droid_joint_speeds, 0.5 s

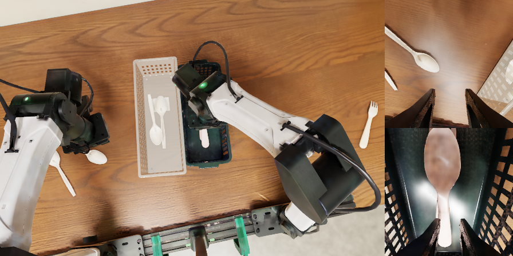R joints 30 111 75 -53 0 35, 303 -83 42, -2 -1 -100, -11 -99 1, 24. L joints -9 98 74 -67 1 -18, 295 210 115, -3 0 -100, 19 -98 0, 36. Camera 148 -6 753, 20 -5 -98, -20 -98 1

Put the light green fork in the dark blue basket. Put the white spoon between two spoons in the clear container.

[-0.05, -0.17, 0.32, -0.50, 0.00, -0.38, 0.73, 0.31, -0.08, -0.16, 0.08, 0.00, 0.19, 0.61]
